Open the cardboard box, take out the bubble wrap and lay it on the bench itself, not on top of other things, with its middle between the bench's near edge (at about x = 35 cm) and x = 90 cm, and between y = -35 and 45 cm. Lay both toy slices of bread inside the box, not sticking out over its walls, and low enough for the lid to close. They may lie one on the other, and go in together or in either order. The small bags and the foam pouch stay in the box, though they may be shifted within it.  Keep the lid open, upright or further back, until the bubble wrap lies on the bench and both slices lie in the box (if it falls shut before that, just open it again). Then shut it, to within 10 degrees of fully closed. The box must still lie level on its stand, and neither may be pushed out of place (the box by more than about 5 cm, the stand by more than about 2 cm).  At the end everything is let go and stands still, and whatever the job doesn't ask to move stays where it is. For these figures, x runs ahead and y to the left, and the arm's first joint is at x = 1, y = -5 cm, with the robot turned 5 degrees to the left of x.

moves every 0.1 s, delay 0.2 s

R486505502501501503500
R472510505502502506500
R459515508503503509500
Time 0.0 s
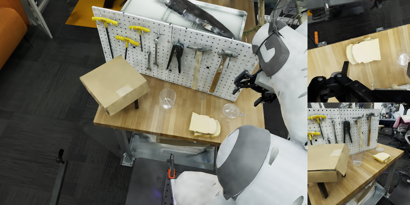C559 R580681359466594491414473543087e544584266

R462513508504503507500
R461514508504503507500
R458513508505504508500
R454513509506505509500
R461510506505504507500
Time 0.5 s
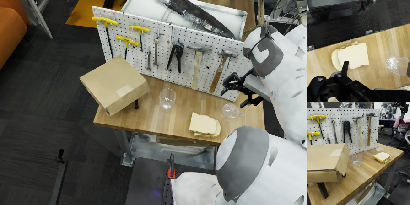C559 R568686362458590493417465543087e544584266

R460509505505504507500
R458509506506504508500
R453510507506505509500
R461508505506504507500
R461508504506503507500
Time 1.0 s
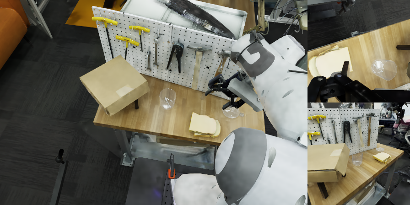C559 R554692365448586498423455545087e544584266

R459508505507504508500
R455509506507504509500
R462507504506503508500
R462509504506503508500
R460509506506504508500
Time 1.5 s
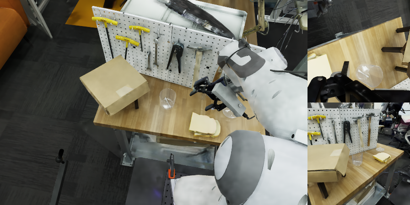C559 R539697368440580504430445546087e544584267

R456512508506504509500
R464512506505503507500
R464514507504503506500
R463515508504503507500
R459517510505503508500
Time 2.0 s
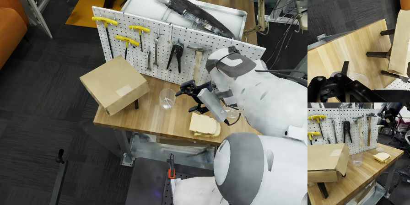C559 R524701370431572510439435545087e544584268

R466515508504502506500
R466517508504503506500
R464516509504503507500
R459517509504504508500
R467516507503503506500
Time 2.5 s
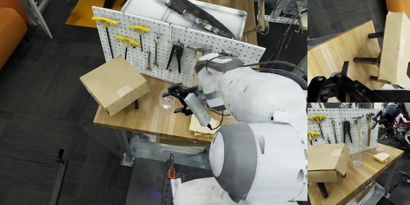C559 R509706373425564516448427544087e543583275

R466517507503503506500
R464517509504503506500
R461517511504503507500
R466515510503502506500
R469514511503502505500
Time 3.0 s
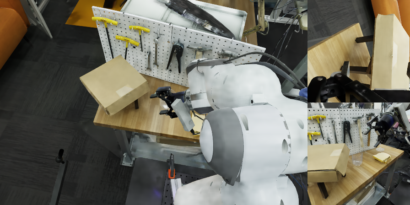C559 R495711375419555522457420542087e540584284

R472510512503502506500
R475507512503502506500
R478506510503502505500
R481504509503501505500
R483503508503501504500
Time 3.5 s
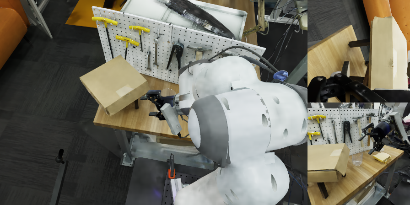C559 R484716377416549525463417541087e537586293

R485501508502501504500
R487501508502501503500
R487501507502501503500
R487501507502501503500
R489500506502501503500
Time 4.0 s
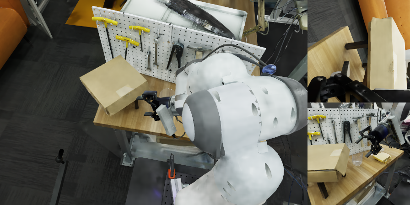C559 R480718378415546526467415540087e535587298

R491500505502501503500
R494499505502501502500
R495498505
R496497505
R496497505
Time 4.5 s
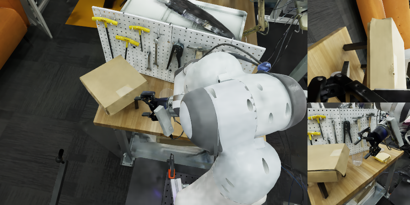C559 R478719378415544527468414540087e534588299

R496498504
R498499502
hold
hold
hold
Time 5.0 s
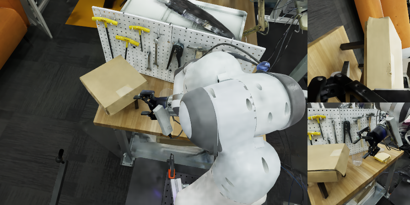C559 R477718380414543528469413539087e534588300

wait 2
R491506510
R482512520
R479515522
R474520527
R473523530
R475519531
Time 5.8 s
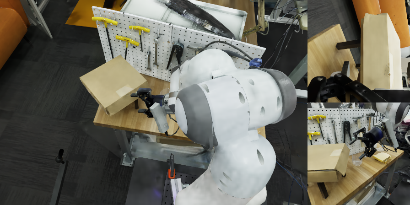C559 R472719384414542529471413538087e532590304

R478515530
R482510527
R485506524
R492497516
R497489509498501498500
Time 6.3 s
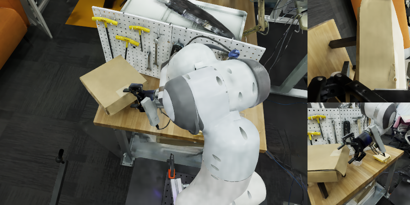C559 R463724394413541528471412537087e527596314

R501482503497502498500
R504478500497502498500
R505472497498501497500
R505468495498500497500
R505465492498500497500
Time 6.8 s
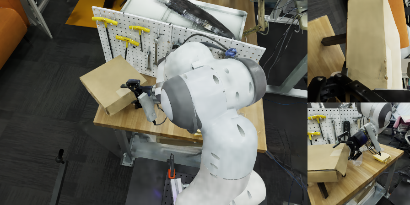C559 R461722399413540529472412537087e526596315

R506465490497500497500
R506464489497499497500
R506463488497499497500
R505461490498499497500
R504458492498500497500
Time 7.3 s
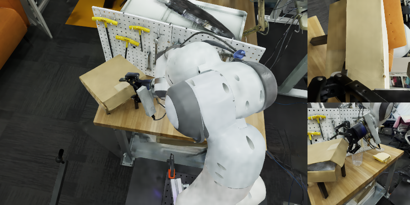C559 R460711400413540529472412537087e528592308

R502453495498500496500
R500448497498500496500
R496443503498500496500
R492440509498500497500
R488440516498500497500
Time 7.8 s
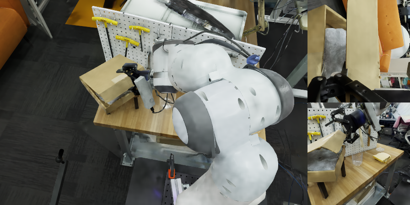C559 R459696401413540529472412538087e530588299

R485442521498500497500
R482446526499501496500
R480450530499501496500
R477454534499501496500
R475458538499501496500
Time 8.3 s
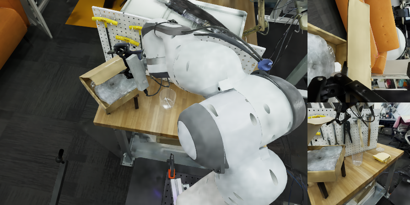C559 R452675408412539528472412538087e531586294

R474467542498502496500
R474476544498502496500
R477484541498502496500
R477488541499502496500
R476488543499502497500
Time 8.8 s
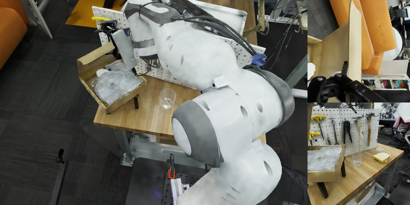C559 R442659420412540527472412538087e529588298

R477488541499502497500
R475488543499502497500
R474489545500502496500
R474490545500503496500
R473493547500503497500
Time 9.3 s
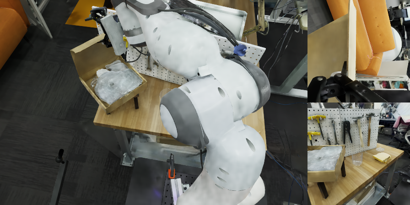C559 R432655432412540526471412538087e524593308

R473495547500503497500
R478497542500503497500
R481499539500503497500
R484500534500503498500
R487499530500503498500
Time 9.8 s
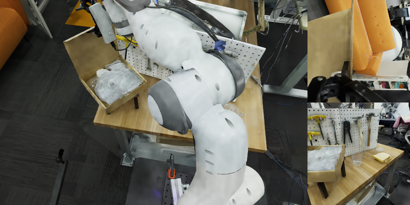C559 R422653444413541526470413538087e518601319

R490500527500503497500
R493499523500503497500
R495499521500503497500
R497498518500503497500
R498498517500503497500
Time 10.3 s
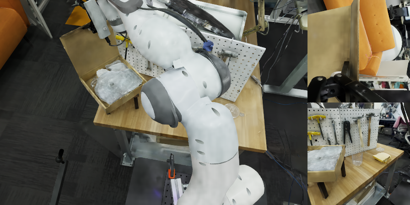C559 R417655451412541526471412538087e514608326

R498498516500503497500
R498499516500503497500
R499499514500503497500
R501498513500503497500
R503497511500503497500
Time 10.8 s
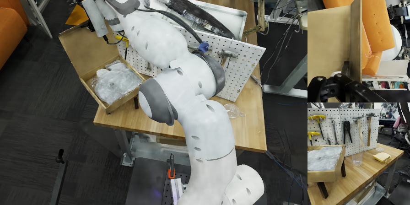C559 R415655454412541526471412538087e513611328

R504496509500503497500
R504496508500503497500
R505496508500503497500
R504497507500503497500
R503499505
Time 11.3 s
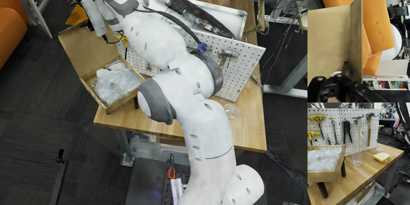C559 R414655456413541526470413538087e512612329

R501500503
R500502501
hold
hold
R508506493
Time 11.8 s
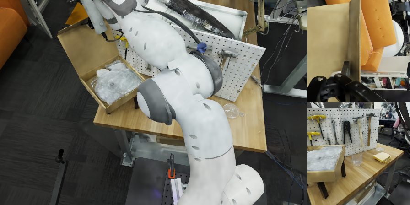C559 R415655457414543528469413539087e512613329

R516510486
R528503481
R539493477
R542483475
R543481471502496500500
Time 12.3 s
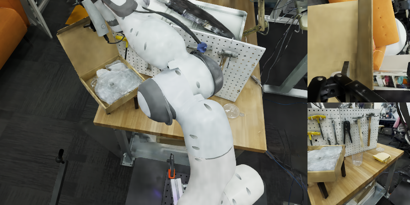C559 R418658457416545529468414540087e513612329

R541485466502493498500
R531501465504487493500
R522516466506484488500
R513528468508481484495
R507534471509480483495
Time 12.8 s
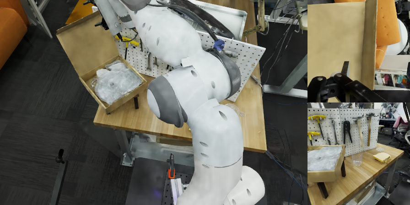C559 R431654453417548527462415536087e518604323

R505535473510479482492
R504535475510479482500
R503536477510479482495
R502536478509478482500
R502535480509478482500
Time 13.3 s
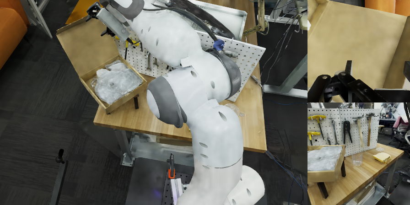C559 R433666446426565517436424516079e518604323

R502534481509478482500
R502533483509478482495
R502534483509478482495
R502534483509478482493
R503534483508479482500
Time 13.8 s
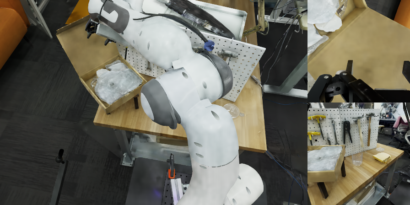C559 R434680441443581510418443491075e514606324

R504534483508479481500
R504534484508479481500
R504534484508479481495
R504532485508480483495
R504524488506484487495
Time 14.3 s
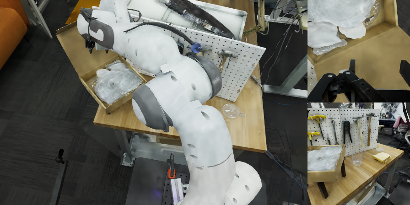C559 R434693436464593509411468466070e509609323

R505521489505486489500
R508519490504487490500
R509518490503488491500
R508517490503490493500
R508515490502491494500
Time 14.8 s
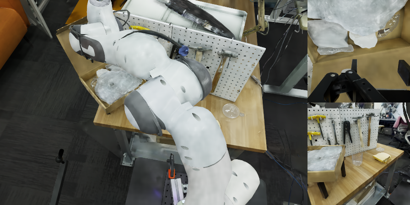C559 R434701434479597512414487450065e504611323

R508514489502492494500
R508513489501492494500
R508513489501492494500
R508512490501492495500
R508509491500494497500
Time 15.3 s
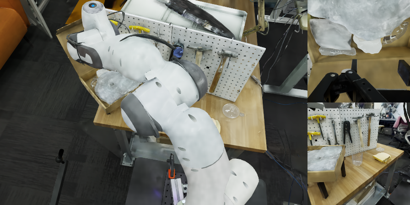C559 R434705433486598515418496443065e502612322

R508507491499495498500
R509505492499496499500
R509504492499496499500
R509504492499496499500
R508503492499497499500
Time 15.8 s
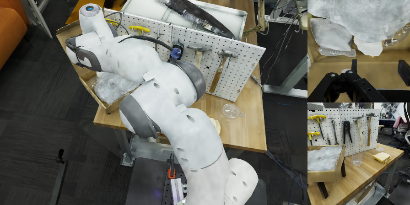C559 R434707432488598516420499441065e501612322

R505500493
R503497494
R501496495
R500496496
R500498498
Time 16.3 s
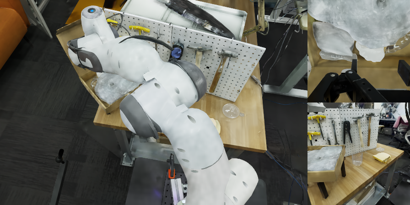C559 R436709431489598515421500438065e501611321

hold
R499502501
R499502501
R498502501
R498501502
